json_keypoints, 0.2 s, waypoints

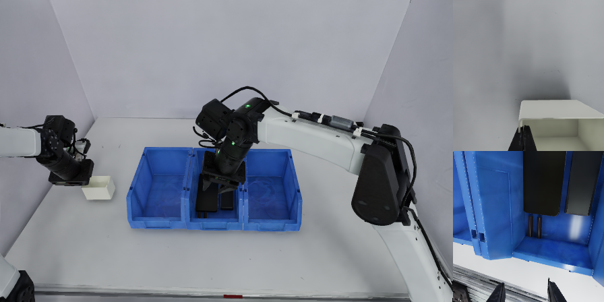R 284 33 150, 6 35 -94, 1 -94 -34, 38. L 373 420 69, 38 1 -92, 3 -100 0, 2. Camera -179 -6 675, 76 1 -66, 2 -100 0
{"right": {"points": [277.1, -8.1, 262.1, 283.6, 60.4, 159.6, 284.3, 6.1, 139.7]}, "left": {"points": [327.2, 417.9, 179.8, 373.7, 408.5, 69.0, 372.9, 430.8, 69.0]}}

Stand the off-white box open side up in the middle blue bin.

{"right": {"points": [278.7, -50.7, 285.3, 291.3, 13.5, 180.5, 292.8, -43.3, 162.7]}, "left": {"points": [330.1, 409.2, 228.5, 378.0, 400.2, 118.4, 377.7, 420.2, 118.4]}}
